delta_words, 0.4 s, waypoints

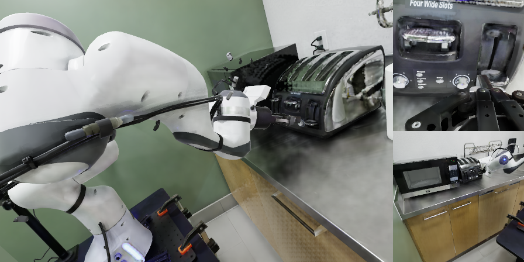R 239 320 618, 87 46 16, 23 -10 -97, 0. Camera 658, -14 34 93, 93 38 0

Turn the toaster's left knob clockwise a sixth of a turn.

R left 30 down 12 away 48 tipnear 22 ccw 1 tipright 3 open 15
